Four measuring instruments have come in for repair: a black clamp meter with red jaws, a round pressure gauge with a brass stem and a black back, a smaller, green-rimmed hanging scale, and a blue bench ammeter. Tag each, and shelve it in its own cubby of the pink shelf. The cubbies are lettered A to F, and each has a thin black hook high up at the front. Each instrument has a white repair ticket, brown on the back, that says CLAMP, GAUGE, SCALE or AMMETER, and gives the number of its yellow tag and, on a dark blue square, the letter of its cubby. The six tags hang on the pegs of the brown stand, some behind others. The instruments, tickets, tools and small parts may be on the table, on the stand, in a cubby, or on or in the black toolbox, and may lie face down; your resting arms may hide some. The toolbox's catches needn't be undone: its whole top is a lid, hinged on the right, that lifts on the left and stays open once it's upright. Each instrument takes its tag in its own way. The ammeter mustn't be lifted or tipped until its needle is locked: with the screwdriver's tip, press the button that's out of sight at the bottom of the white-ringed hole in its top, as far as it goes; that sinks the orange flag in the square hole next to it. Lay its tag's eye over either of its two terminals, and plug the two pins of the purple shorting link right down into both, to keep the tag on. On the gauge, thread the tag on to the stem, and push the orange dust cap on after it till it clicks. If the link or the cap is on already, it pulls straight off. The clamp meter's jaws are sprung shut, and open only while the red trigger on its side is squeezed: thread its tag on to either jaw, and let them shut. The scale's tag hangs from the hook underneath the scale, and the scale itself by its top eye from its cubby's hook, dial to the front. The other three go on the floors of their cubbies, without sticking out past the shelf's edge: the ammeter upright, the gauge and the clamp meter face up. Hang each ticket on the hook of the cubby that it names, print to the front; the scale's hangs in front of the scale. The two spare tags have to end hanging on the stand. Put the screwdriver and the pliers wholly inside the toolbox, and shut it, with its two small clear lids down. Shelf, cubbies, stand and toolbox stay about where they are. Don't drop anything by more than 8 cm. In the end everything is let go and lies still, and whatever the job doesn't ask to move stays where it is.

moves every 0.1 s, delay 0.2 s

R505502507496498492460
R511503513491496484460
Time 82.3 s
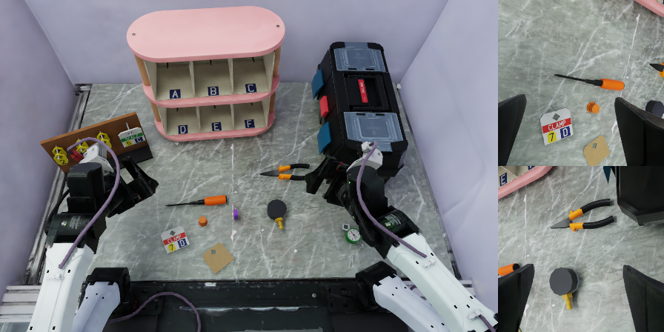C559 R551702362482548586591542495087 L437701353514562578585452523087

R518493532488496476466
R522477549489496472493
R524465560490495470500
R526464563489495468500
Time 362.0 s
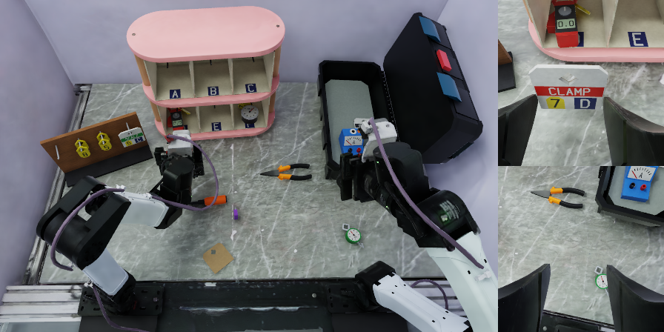C559 R559673348483559579598499522054 L456717393489519598599504511063

L495457551520498497490
L497458536516499497490
L499464522513500497490
L500472512510500498490
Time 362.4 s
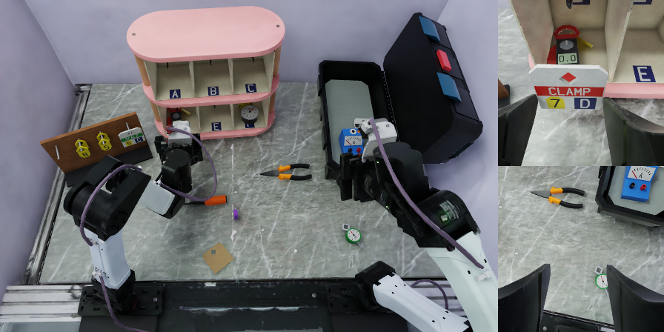C559 R559673348483559579598499522054 L454714406486508599599503514063

L501476509508500498490
L500477509508500498490
L500477509507500498490
L500479508507500498490
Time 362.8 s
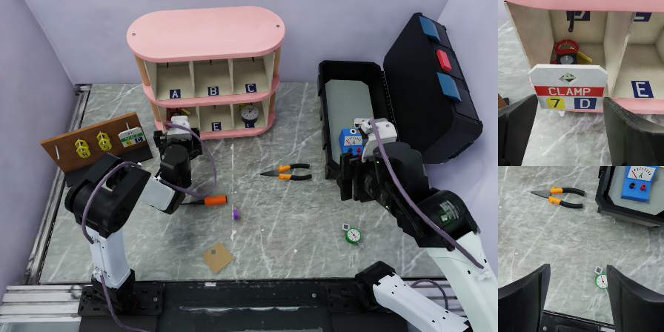C559 R559673348483559579598499522054 L454712407486505599599502513063

L499484506505500499490
L499490502503500499490
L500495500
L500497500
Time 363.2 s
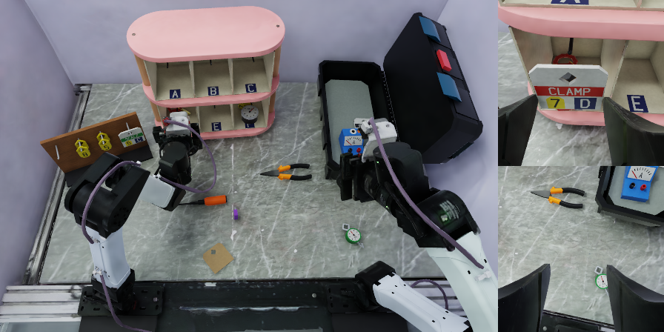C559 R559673348483559579598499522054 L454708409486500599599500514063

L500498500
L500498500
L500498500
hold
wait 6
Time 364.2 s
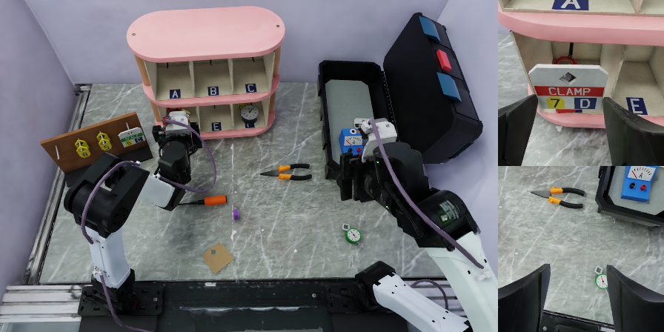C559 R559673348483559579598499522054 L454707409487500599599500513063

L500502499
L500502499
L500502499
L500502499
L500504503498501501490
L501505506497502501490
L501505508497503501490
L500503509498502501490
L500503508
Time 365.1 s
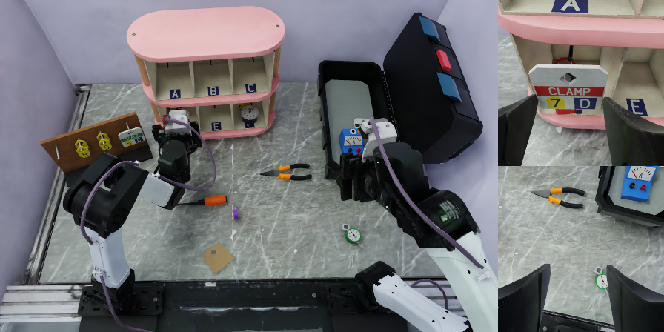C559 R559673348483559579598499522054 L454707411487500599599500513063

L499502508
L499503508
L499505505
L500506503
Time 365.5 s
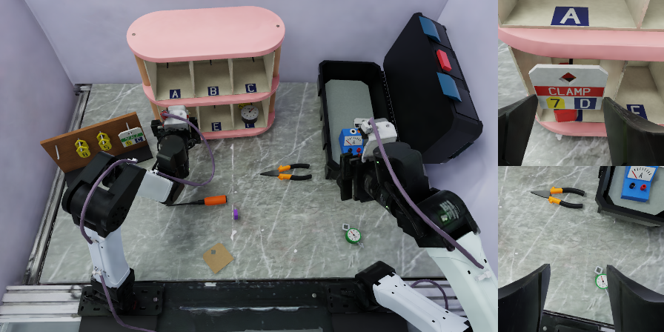C559 R559673348483559579598499522054 L453705413488500599599500512063

L501507502
L501507502
L501506501
L501506501
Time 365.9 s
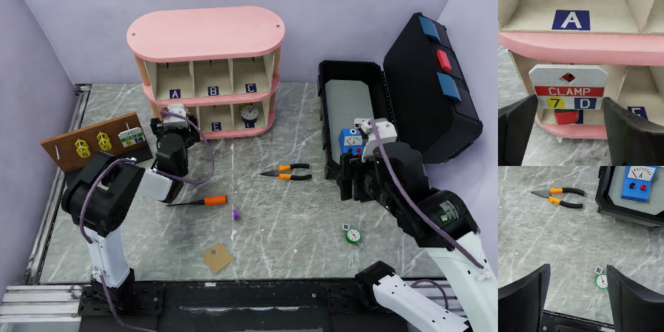C559 R559673348483559579598499522054 L453705413488501599599500512063

L501506501
L501506501
L501506501
L501506501
L501505501
L501505501
L501505501
L499503499
L499499498
L498498498
L498498498
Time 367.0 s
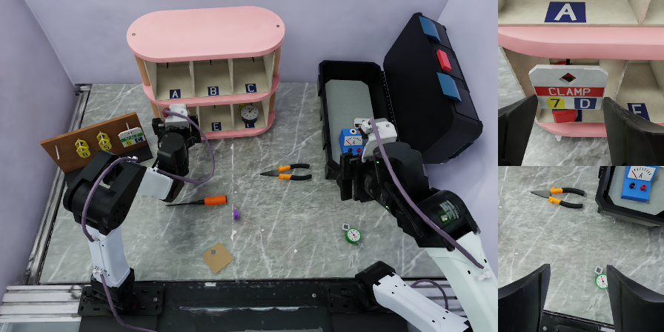C559 R559673348483559579598499522054 L454707414489502599599501511063

L498498498
L498499498
L498498499
L498498499
L499499499
L499499499
L499498499
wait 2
L500498500
L500498500
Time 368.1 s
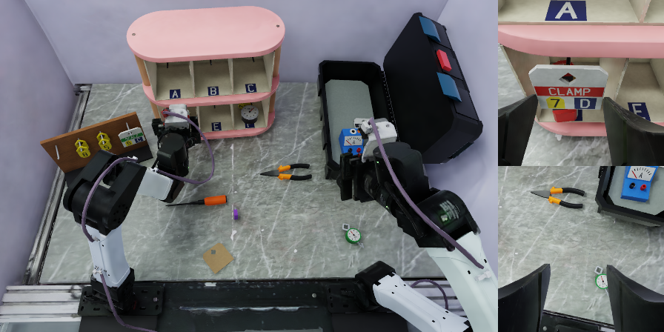C559 R559673348483559579598499522054 L454707414489502599599501511063

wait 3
L499499500
L498499500
L498499500
L499498500
L500498500
L501498500
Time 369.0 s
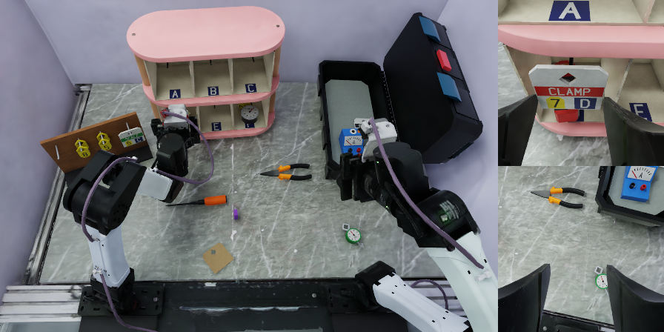C559 R559673348483559579598499522054 L453707414489502599599501511063

L500498500
L500498500
L500498500
L500498500
L500498500
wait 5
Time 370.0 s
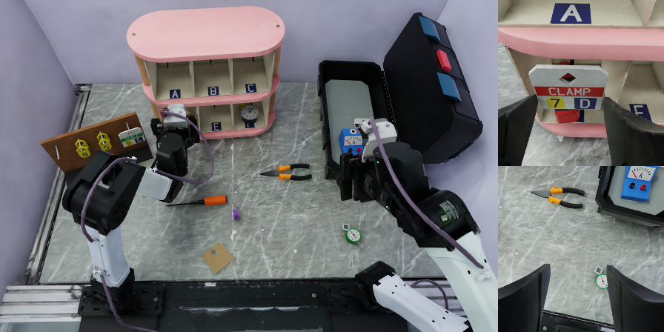C559 R559673348483559579598499522054 L453707414489502599599501511063

L501500501
L502500503
L501500506
L501500509501500499490
L501499510
L501502512
L502506512
L502510513
L502510513
L502508510
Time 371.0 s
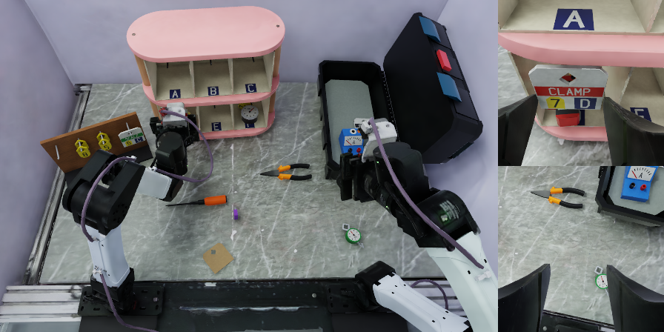C559 R559673348483559579598499522054 L452707415488501599599501512063

L503505508
L503505507
L503505507
L503505506
